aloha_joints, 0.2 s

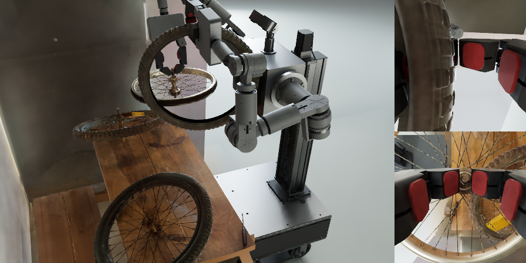R joints 46 48 141 65 -36 94 -73, 345 -305 362, -1 40 -91, 100 -1 -1, 3. L joints -166 -92 104 -105 -84 73 -95, 351 -54 749, 1 -100 8, 2 8 100, 1. Camera 866 1477 1285, -28 -78 -56, -94 34 0
[-2.891, -1.598, 1.809, -1.839, -1.474, 1.275, -1.666, 0.01, 0.797, 0.831, 2.458, 1.135, -0.622, 1.636, -1.282, 0.03]

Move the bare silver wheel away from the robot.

[-2.877, -1.596, 1.813, -1.834, -1.440, 1.261, -1.673, 0.00, 0.797, 0.831, 2.458, 1.134, -0.622, 1.636, -1.282, 0.00]
